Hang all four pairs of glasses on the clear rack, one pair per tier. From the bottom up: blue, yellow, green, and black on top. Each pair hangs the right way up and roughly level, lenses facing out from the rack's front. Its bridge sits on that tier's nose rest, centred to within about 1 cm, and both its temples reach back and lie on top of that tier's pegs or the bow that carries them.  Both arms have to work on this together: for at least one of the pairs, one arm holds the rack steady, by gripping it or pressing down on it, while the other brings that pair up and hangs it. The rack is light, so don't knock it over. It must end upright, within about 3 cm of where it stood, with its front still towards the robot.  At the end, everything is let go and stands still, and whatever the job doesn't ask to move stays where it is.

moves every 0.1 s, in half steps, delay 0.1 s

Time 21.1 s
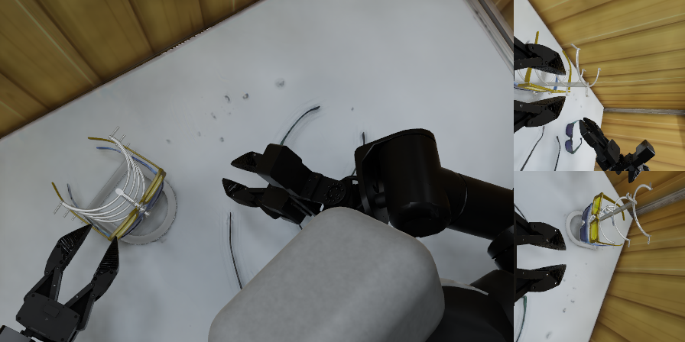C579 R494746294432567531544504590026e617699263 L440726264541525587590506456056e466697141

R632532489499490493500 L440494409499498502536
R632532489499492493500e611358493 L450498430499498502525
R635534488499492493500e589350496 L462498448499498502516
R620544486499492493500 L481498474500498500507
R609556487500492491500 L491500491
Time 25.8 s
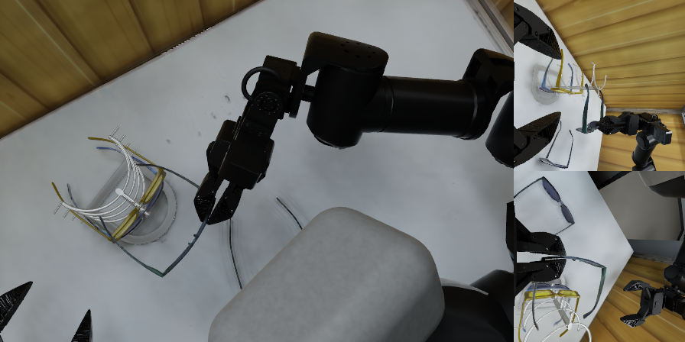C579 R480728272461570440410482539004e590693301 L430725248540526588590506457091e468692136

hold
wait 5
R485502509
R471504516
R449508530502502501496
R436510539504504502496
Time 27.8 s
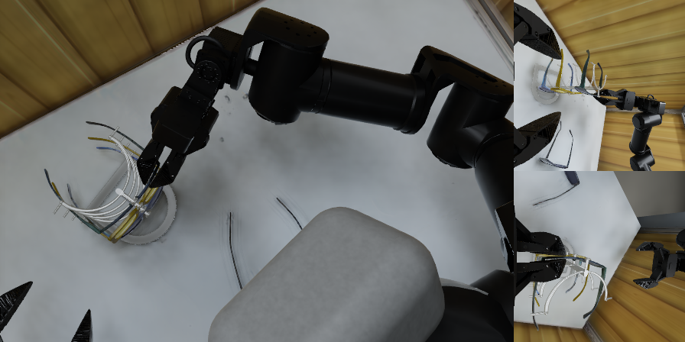C579 R457731287453570446414478547004e570695301 L430725248540526588590506457091e468692136

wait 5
R497508501
R497516503500498500496
R497524503498494499496
R495524502498492499496
R495522502499490497496
R496520500499486497496
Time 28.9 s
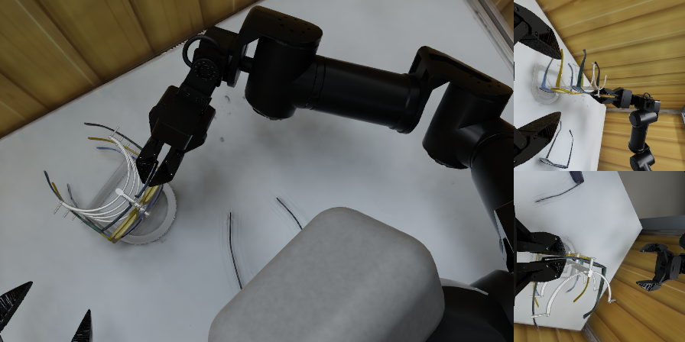C579 R456735288455570444412478543004e568694301 L430725248540526588590506457091e468692136

R498512499499492497514
R500506500499498497510
R501502498498500499508
hold
hold
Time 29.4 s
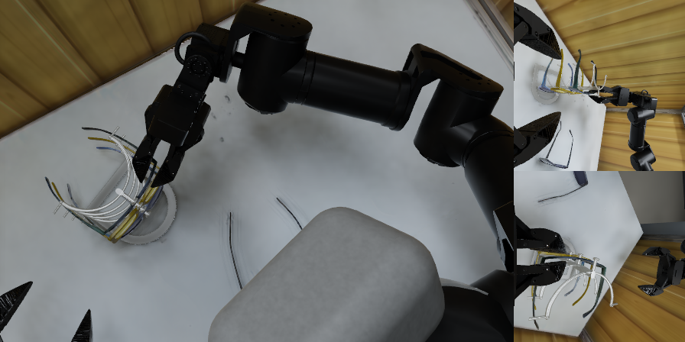C579 R456736288458570442411479540013e566693302 L430725248540526588590506457091e468692136

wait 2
R509486509
R517472521
R537452541
R550438549503504499500
R576470512502516495512
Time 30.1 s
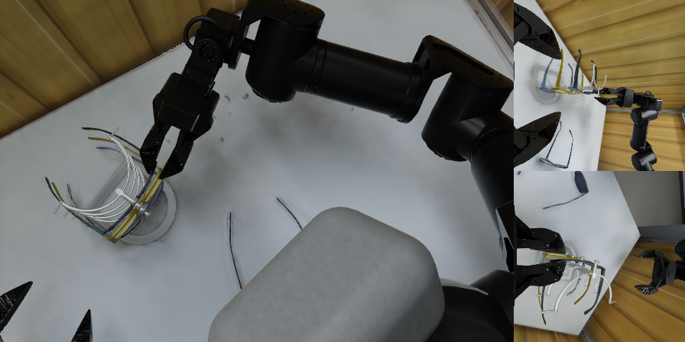C579 R463729294458570442411480541013e574693302 L430725248540526588590506457091e468692136

R594506466501526492512
R607540427499528488510
R604544419499528487500
R604544415498528486500
R604542415499528488500e612506425
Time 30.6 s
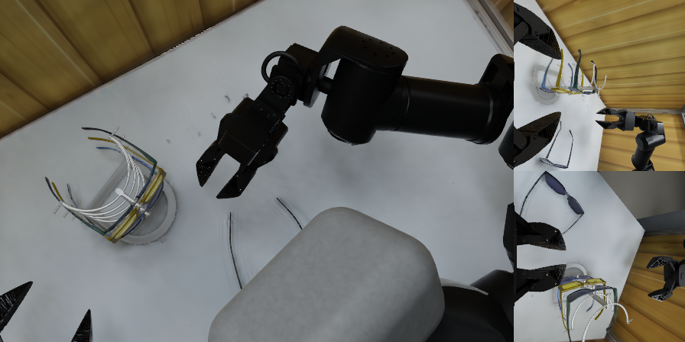C579 R486736281452574454423489563026e600693295 L430725248540526588590506457091e468692136

R605544418499530488500e611496418
R605546413497530488500
R606546416498530486500
R606544414498530486500
R594548422497526488500
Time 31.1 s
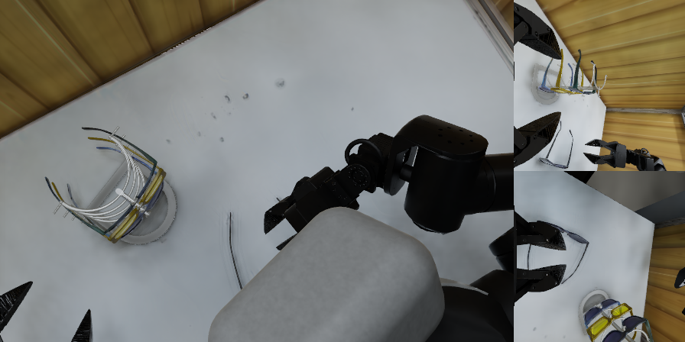C579 R511747263448580469444496582026e624689278 L430725248540526588590506457091e468692136

R585554428496522489500
R555552456497512492500e540472450
R528544475496504494500e515494467
R509526495
R503510499
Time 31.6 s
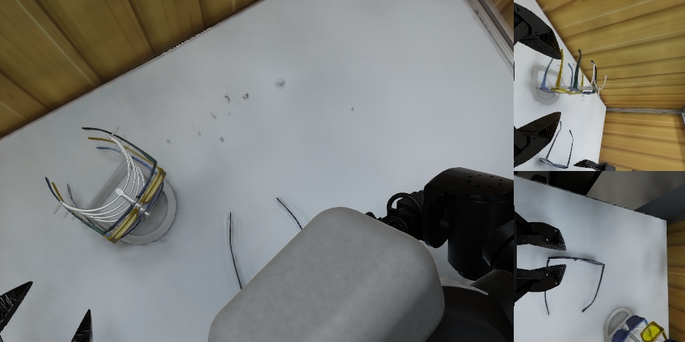C579 R523758253450582472452501588026e635683267 L430725248540526588590506457091e468692136

hold
hold
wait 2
R496520500
R490538498
R491544496
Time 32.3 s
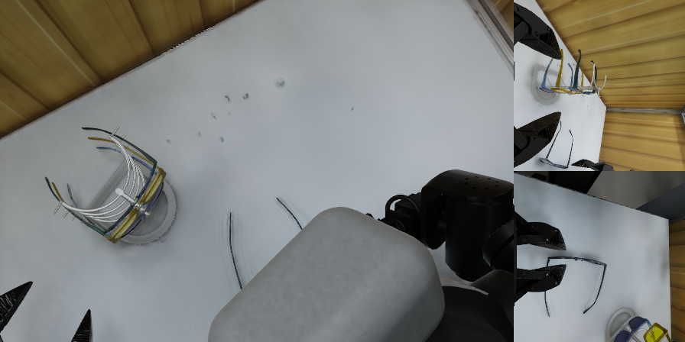C579 R522762253450582472452500588026e634684266 L430725248540526588590506457091e468692136

R491540496
R495534498
R496530498
R498518499499500502474
R500508500499500502474
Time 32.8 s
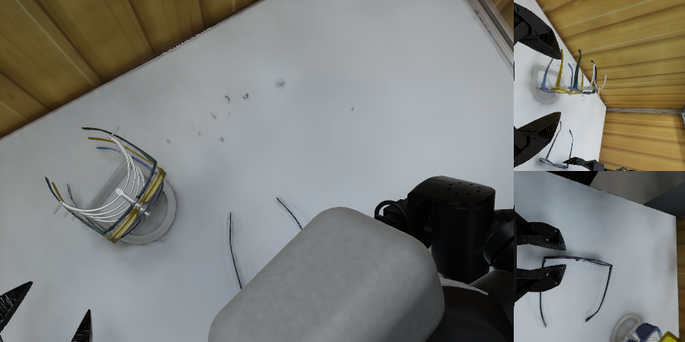C579 R520769252449582472452500588018e632688264 L430725248540526588590506457091e468692136

R502502501500500500482
R503502503
R503502503
R504502502
R504502502
hold
R502482501
R502462501
R491422500501496503496
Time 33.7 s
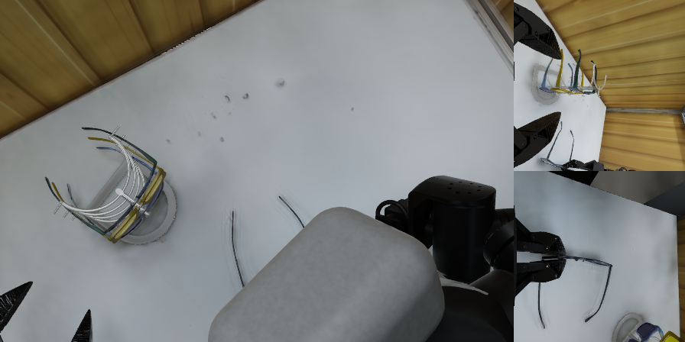C579 R521767253450582473452500588005e631688266 L430725248540526588590506457091e468692136

R485394500501492503496
R457378513501480507496
R436376522500468509496
R419378534504462511496
R414378536506458511496e374546599
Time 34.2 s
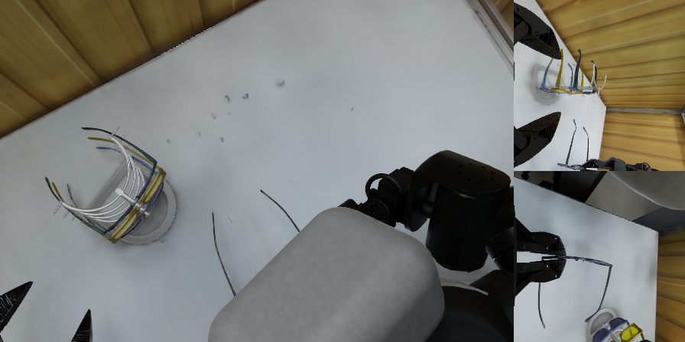C579 R513740255456581462436501577005e620691279 L430725248540526588590506457091e468692136

R415380539507458510496e364528599
R417384539507458510496
R412394544505462509496
R409404551505466509496
R407430557506476507496e396452572
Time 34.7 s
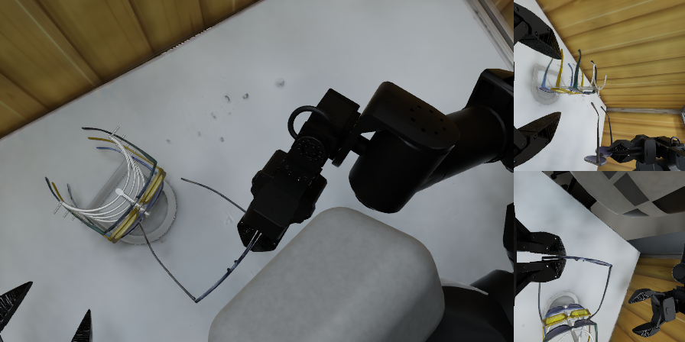C579 R493714265467580450413495550005e590693300 L430725248540526588590506457091e468692136

R408452558504484506496e415446558
R410478558503492503496
R410490558
R411498557502500501496
R414498556503498503496e438460521
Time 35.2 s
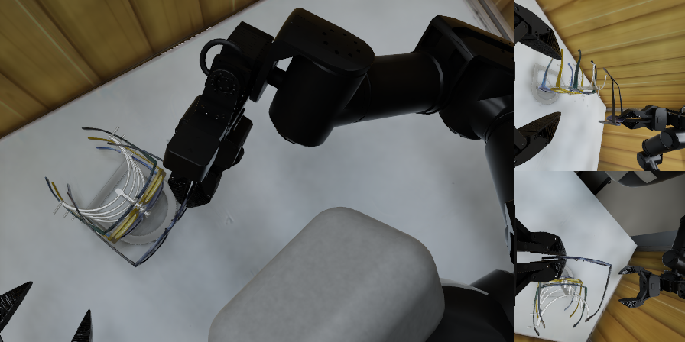C579 R470708280468580450411492544005e570684310 L430725248540526588590506457091e468692136

R429504545e452462518
R443508540
R460514521502500501496
R472518514503500503496
R488512503e498492504
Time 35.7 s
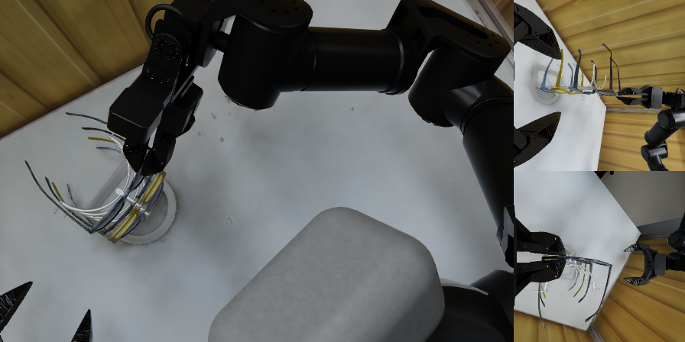C579 R457711289466580452411488544005e561679312 L430725248540526588590506457091e468692136

R495506498e500492504
hold
hold
R500498496
R500498496
R500498496
R500500496
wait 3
R498510499
R498522499
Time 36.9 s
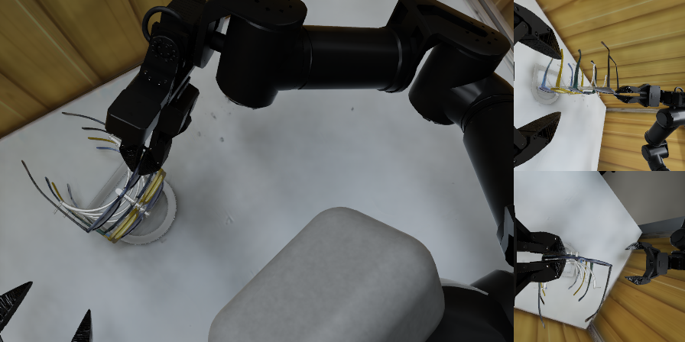C579 R457712289465580451411488543005e561679312 L430725248540526588590506457091e468692136

R498534499
R498536499
R500532500
R500526500
R501522503
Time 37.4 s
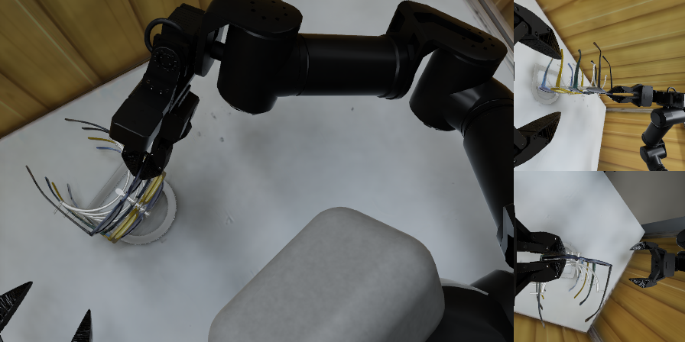C579 R456719288466580451411488543005e562681311 L430725248540526588590506457091e468692136

R501520503
R501514503498502499514
R501508503498502499511
R501504503500500500509e504492506
R500502504e504492506
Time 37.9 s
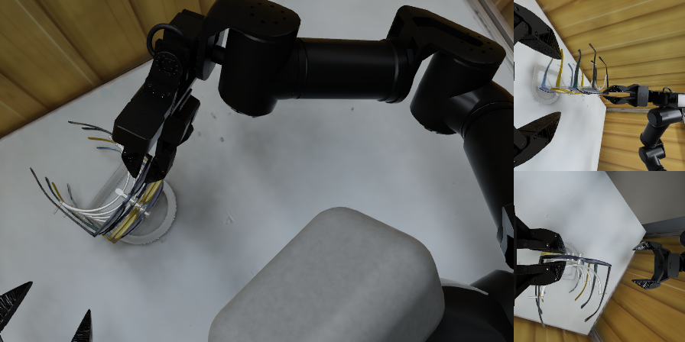C579 R456721287465580450411488543014e562682310 L430725248540526588590506457091e468692136

R501504507
R501502503
hold
hold
hold
hold
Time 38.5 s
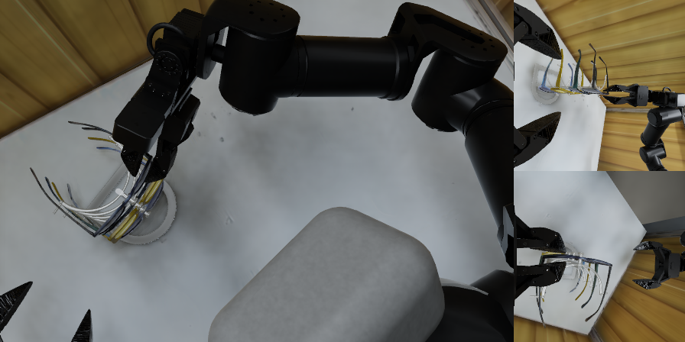C579 R456721288466580451411488543015e563681311 L430725248540526588590506457091e468692136

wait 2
R507486510
R512472516
R525450528
R533434534
R550438520500502500540
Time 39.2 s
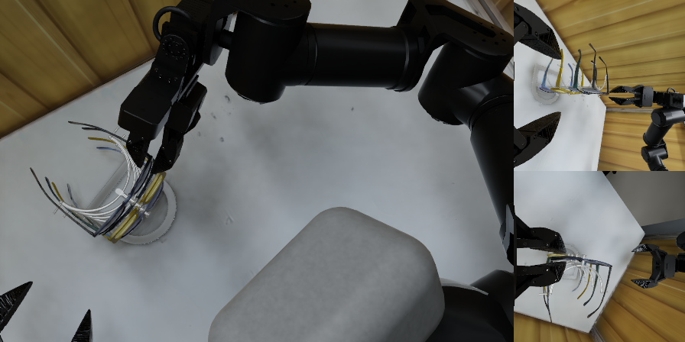C579 R461714293466580450410489543015e566679313 L430725248540526588590506457091e468692136

R564448498500502500540
R557468486500500500536
R541478488501498503518
R521490492500498500508e524488506
R507496499e510488507
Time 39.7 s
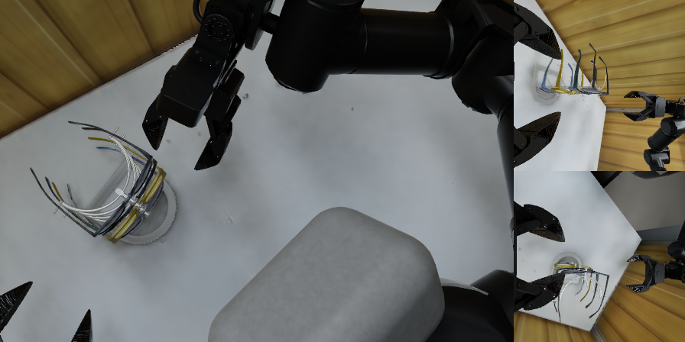C579 R472706292466580450411488543059e575676315 L430725248540526588590506457091e468692136

hold
hold
hold
hold
hold
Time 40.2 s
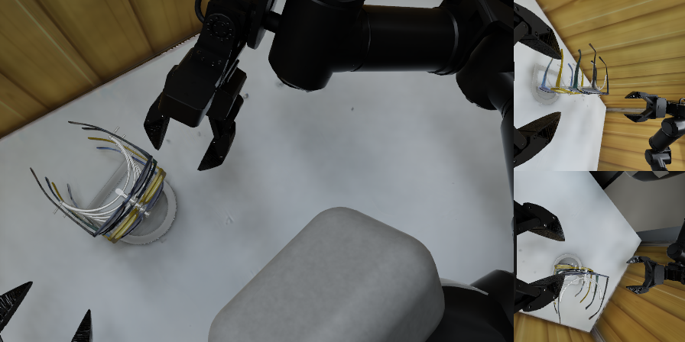C579 R472705292466580451411489543059e576674316 L430725248540526588590506457091e468692136

hold
hold
hold
hold
hold
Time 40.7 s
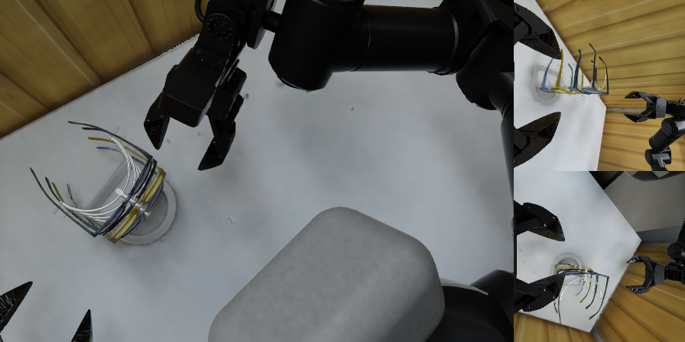C579 R472705292466580451411489543059e576674316 L430725248540526588590506457091e468692136

hold
hold
hold
hold
hold
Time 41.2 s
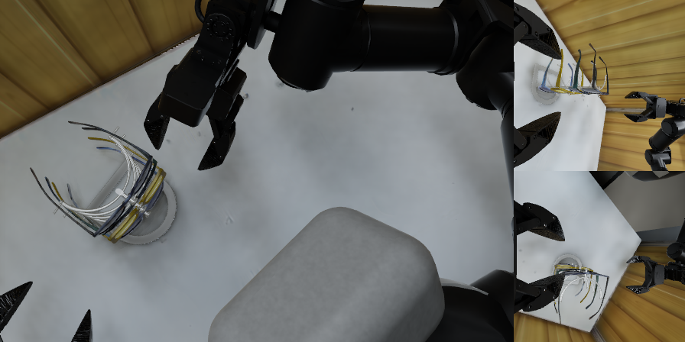C579 R472705292466580451411489543059e576674316 L430725248540526588590506457091e468692136

done
